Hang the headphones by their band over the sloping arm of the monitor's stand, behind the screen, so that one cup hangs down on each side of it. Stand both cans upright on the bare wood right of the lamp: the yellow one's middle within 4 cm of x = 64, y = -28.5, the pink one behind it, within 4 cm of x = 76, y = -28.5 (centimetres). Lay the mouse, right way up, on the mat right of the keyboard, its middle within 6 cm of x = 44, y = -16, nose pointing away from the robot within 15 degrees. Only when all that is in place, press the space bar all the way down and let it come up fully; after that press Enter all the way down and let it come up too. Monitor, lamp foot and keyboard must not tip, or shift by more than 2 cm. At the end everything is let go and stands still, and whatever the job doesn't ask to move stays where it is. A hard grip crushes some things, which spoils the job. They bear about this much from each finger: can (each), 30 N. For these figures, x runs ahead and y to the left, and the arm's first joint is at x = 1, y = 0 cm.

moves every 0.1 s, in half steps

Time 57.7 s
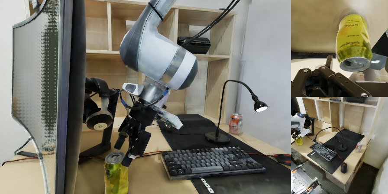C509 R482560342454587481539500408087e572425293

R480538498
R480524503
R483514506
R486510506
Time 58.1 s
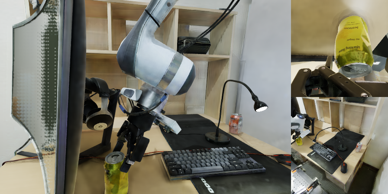C509 R481563341454587481539500408087e570427294

R487508505499500501476
R489510503499500501476
R489510503500500500479
R493508502500500500489
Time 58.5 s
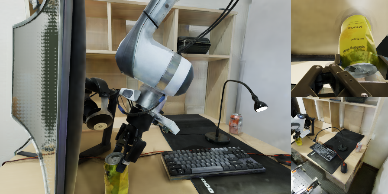C509 R480564342454587481539500408064e569428295

R496506502
R500506500
R503506500
R504504498
R504504498
R504504498
R504504498
R506488500
R506470500
R510448501
R514428503
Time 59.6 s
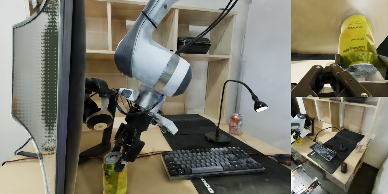C509 R479563342454587481539501408064e569428295

R517414502
R523410500
R524420495
R528434491
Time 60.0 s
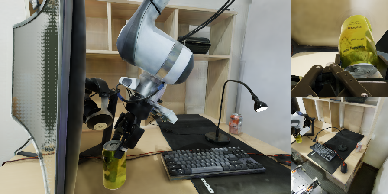C509 R478555344452586482539502408064e572425292

R527450487496498496500
R525464485496498496500
R524470487496500496500
R522474488497500494500
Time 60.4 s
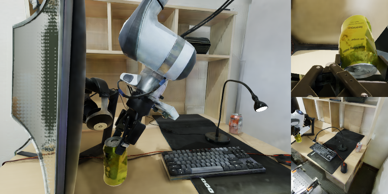C509 R479553344452586482539502408064e573424291

R521474487497500494500
R520472488
R517474488
R511480491
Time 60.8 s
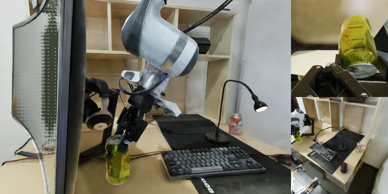C509 R481550343454587481539500408064e575422289

R507488493
R503498497
R499504499
R496508502
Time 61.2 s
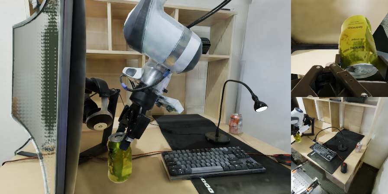C509 R482549342454587481539500408064e576421287

R494506503
R494506503
R493506504
R494506506
R494504506
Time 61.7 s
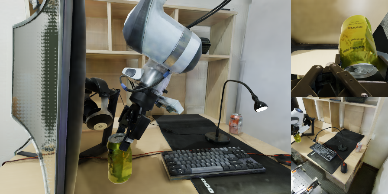C509 R482549342455587480539500408064e576421287

R494504506
R494502506
R494500506
R494500506
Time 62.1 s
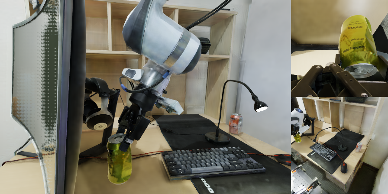C509 R482549342455587480539500408064e576422288

R496500504
hold
hold
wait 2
R517494519
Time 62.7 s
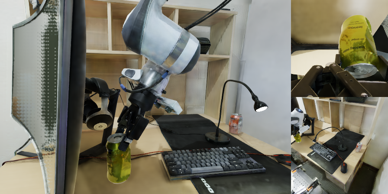C509 R482549343454587480539500408064e575422288

R533486540500502500500
R548480560500504500500
R559474568
R564468569497502500500
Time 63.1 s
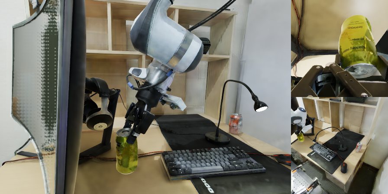C509 R487548352454587483536501407064e577422289

R566466566496502499500
R564464564
R564462561497502500500
R562462560
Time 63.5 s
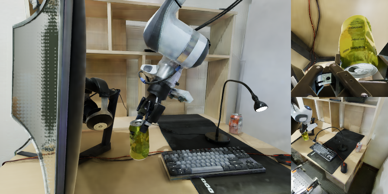C509 R495545363455588485533501406064e579422291

R562462560497502500500
R562462560
R562464560494502500500
R561464561
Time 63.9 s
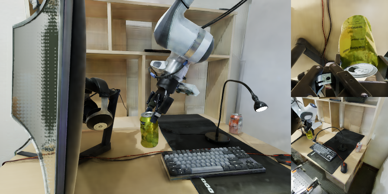C509 R506540375455588486530500405064e582422293

R561468561494502500500
R559470565
R557474565496502499500
R557476568
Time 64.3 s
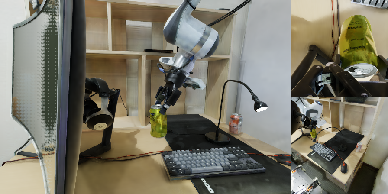C509 R515536385455589487528500404064e584423296

R557478568496502499500
R557476568
R557476568494502500500
R555476570494502500500
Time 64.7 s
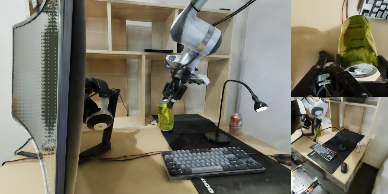C509 R522533395456589489525500403064e586424299

R555476570494504500500
R555476570
R555476570494502500500
R557476571494502500500
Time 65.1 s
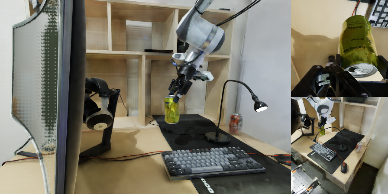C509 R532529407456589490522500403064e587427305

R555476572496504499500
R555476572496504499500
R555476572494504500500
R557476571494504500500
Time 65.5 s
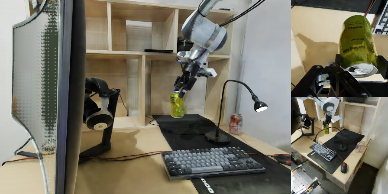C509 R541525418457590491520500402064e589431310

R559476571494506500500
R564480569494506500500
R566480566494508500500
R571484562494508500500
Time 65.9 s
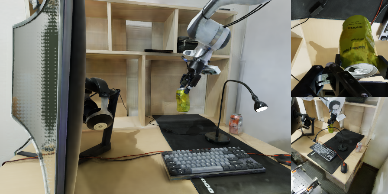C509 R551522428457590493516500401064e591436316

R573484559496510502500
R578486555496510502500
R579488551496512502500
R582490545497514503500
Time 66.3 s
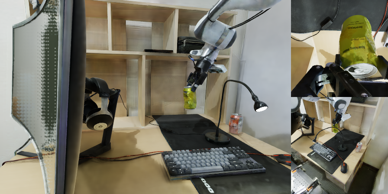C509 R561520436458590496511501401064e594440321

R583492541497514503500
R586494532499514504500
R587494528497516506500
R587496522499518507500
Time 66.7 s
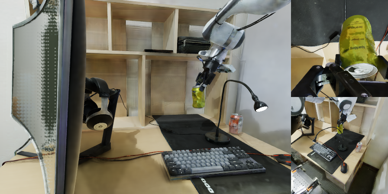C509 R575520442459591500504502400064e598443323

R585496518500518508500
R584498517499518510500
R581498517502520510500
R582502515503520511500
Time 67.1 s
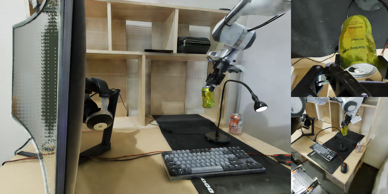C509 R592521445459591505494502400064e603444324

R582504515503520511500
R584508508503520511500
R584512502505520513500
R582516495505518513500
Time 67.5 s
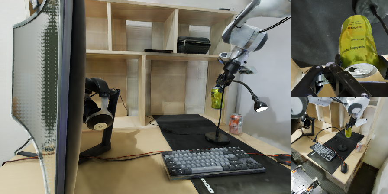C509 R606522446459591510484503401064e607444324

R582518487505516513500
R579522479503514511500
R577524471505514513500
R574526463505512513500
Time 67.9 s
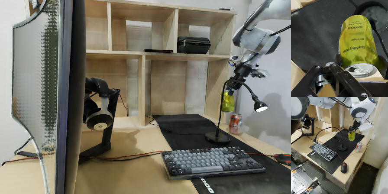C509 R620527444459590513476503403064e612444324

R571526457505512513500
R567524448503510514500
R562522444503510514500
R560520441503510514500
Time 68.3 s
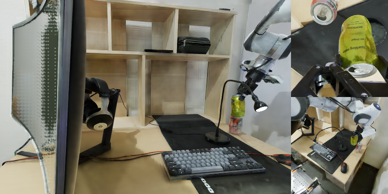C509 R633533439458590514470501405064e616444322

R558520439505510513500
R555524439505508513500
R552528439505508513500
R543542447505508513500
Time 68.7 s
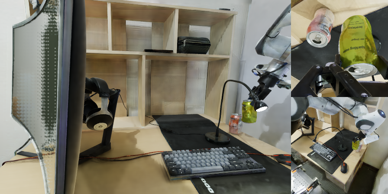C509 R644539432457589515465499406064e619443321

R533554454506508511500
R515568467507504510500
R502576480506502508500
R493560490506502508500
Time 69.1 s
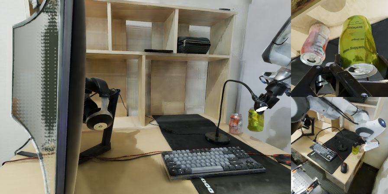C509 R648549427456589516463498407064e621444321

R490556499506500508500e517514505
R489548503507500507500e518512504
R489542503507500507500
R493528499507500507500
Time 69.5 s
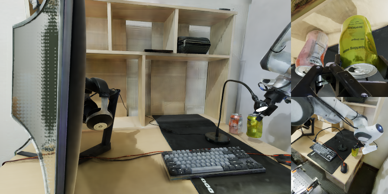C509 R648557427456588516463498407064e622447323

R494522497507500507500
R493518499507500507500
R493518499507500507500
R492518500507500507500
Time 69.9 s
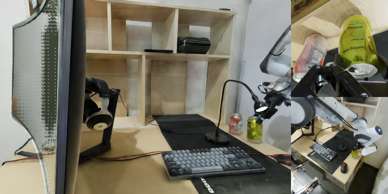C509 R648560427457589516463498407064e623448324

R492512500506500508500
R492512500506500508500
R490512502506500508500
R492514503509500508500
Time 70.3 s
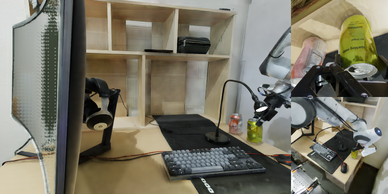C509 R648563426457589515463498407064e623449324

R493510504509502508500
R493504504509502508500
R492502503507502507500
R492502503507500507500
R490502502507500507500
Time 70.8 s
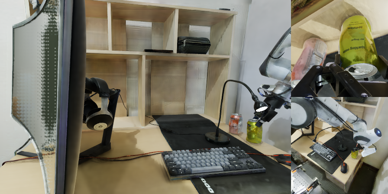C509 R648563426456589516463498407064e623449325

R490502502506500508524
R493502499504500507524
R497502497503500506521
R499498499503500503512
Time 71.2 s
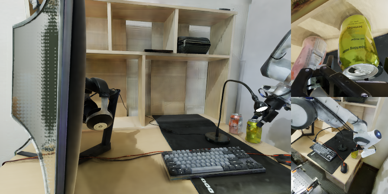C509 R647564427454587518463499407086e624450324

R497496500
R497496500
R497496500
R499496499
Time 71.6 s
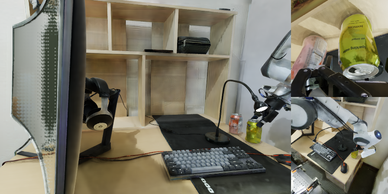C509 R647564427453586519463500407088e624450324

R500496497
R500496497
R500496497
R500496497
R500496497
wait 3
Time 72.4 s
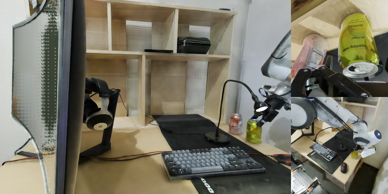C509 R647564427453586519463500407088e624449324

hold
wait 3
R511478497
R522456491
R531432488
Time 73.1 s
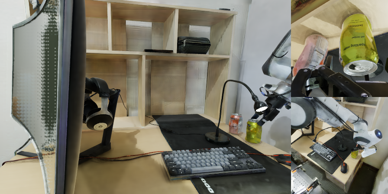C509 R649561427454587520463501407088e624448323

R532416481
R531410474496500502500
R529410467494500500500
R524438443489508497500
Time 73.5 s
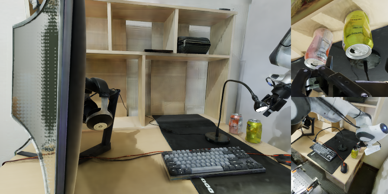C509 R654548426455586522462503408088e624443319

R517464422484516496500
R506498404481520493500
R499520397480524492500
R496532397481526488500
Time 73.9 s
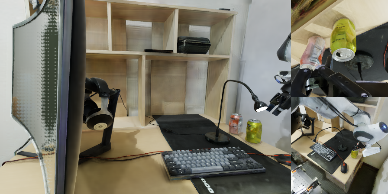C509 R656547414458588521454499411088e622436313

R492534398481526488500
R492532398483526486500
R494528400483526486500
R497526402483528486500
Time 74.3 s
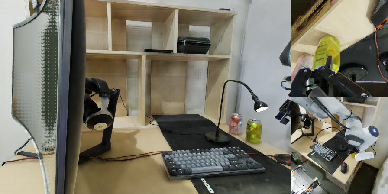C509 R655553401465592519443495418088e618430307

R498524404484528488500
R499524405484528488500
R498522407484526488500
R498526412486526486500
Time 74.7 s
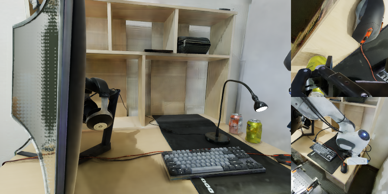C509 R655559387472595517433493427088e615425302

R498530418486526486500
R497520445490518490500
R498526462491514492500
R500530477493512493500
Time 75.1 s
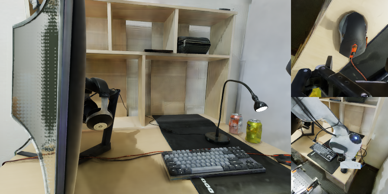C509 R654564377477596514426492433088e614423299

R503534486496510493500
R503524497497508494500
R502526507498508496500
R502526518499506499500
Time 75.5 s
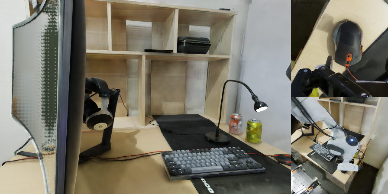C509 R653568373479597513425493435088e614423299

R500528523499506499500
R502530524
R505528524
R505526527
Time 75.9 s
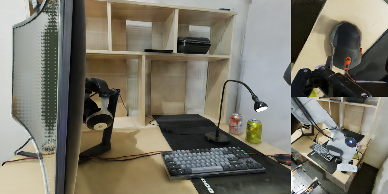C509 R652571372479597512424492436088e613424301

R506524528
R508524530
R508518530
R511514529
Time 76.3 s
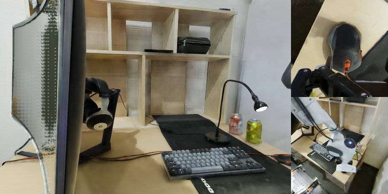C509 R651574372480597512423492437088e613425303

R512508531
R512506531
R512504531
R512506531
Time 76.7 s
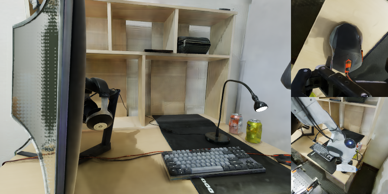C509 R651574372480597512423492437088e613426303

R510506527
R510506518
R506506508
R504502501
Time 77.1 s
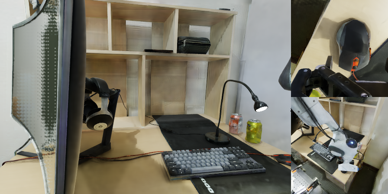C509 R653575376481597513423493436088e614427305

hold
R497496497
R494494497
R494496497
R494494497
R497494497
R497494497
R497494497
R497494497
R497514497500494500500
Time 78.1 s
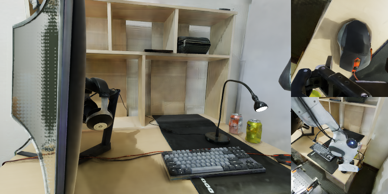C509 R653575376481597513423493436088e614428306

R499534499500486500500
R494552500500486500500
R496566502497490500500
R499568504499494499500
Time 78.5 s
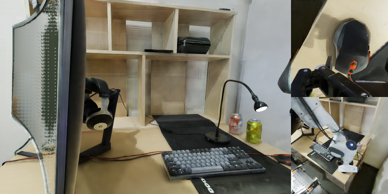C509 R651578376478597512427492432088e615429307

R504562510
R510548513
R513534512
R514522511
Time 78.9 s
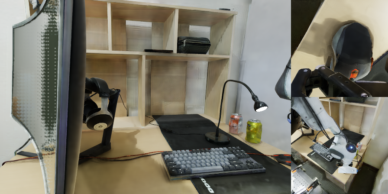C509 R650584376478597511428492431088e616432311

R513516510
R511516508500500494460
R510516507498500496460
R507514504499500499460
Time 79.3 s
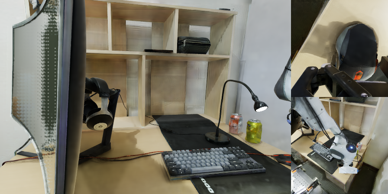C509 R651585377479597512428493431071e616433312

R504508501499500499460
R503504500500500500463
R501504499499500499463
R501504499499500499463
